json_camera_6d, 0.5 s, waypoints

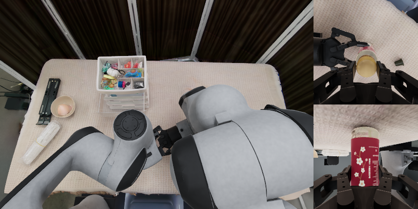R -37 190 750, -89 43 11, 37 86 -35, 47. L -49 159 656, 2 36 93, -87 47 -17, 39. Camera 847, -1 -37 -93
{"right": {"position": [-0.037, 0.190, 0.750], "rotation": [0.242, 0.270, 0.932, 0.375, 0.860, -0.347], "gripper": 0.047}, "left": {"position": [-0.049, 0.159, 0.656], "rotation": [0.496, 0.807, -0.321, -0.868, 0.467, -0.166], "gripper": 0.039}}

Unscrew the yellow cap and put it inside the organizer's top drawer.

{"right": {"position": [-0.037, 0.190, 0.750], "rotation": [0.242, 0.272, 0.931, 0.374, 0.860, -0.348], "gripper": 0.008}, "left": {"position": [-0.049, 0.161, 0.659], "rotation": [0.797, 0.557, -0.232, -0.603, 0.745, -0.286], "gripper": 0.000}}
